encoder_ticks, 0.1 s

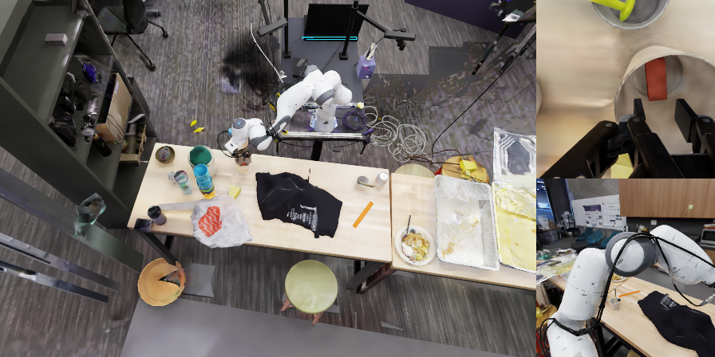R joints -20 27 -41 -109 24 132 -69, 339 -535 122, 2 -4 -100, 8 100 -3, 34. Camera 1412 -373 1897, -47 0 -88, 0 100 0
1822,2350,1581,804,2322,3544,1267,34

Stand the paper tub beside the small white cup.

1908,2226,1502,676,2207,3601,1327,35
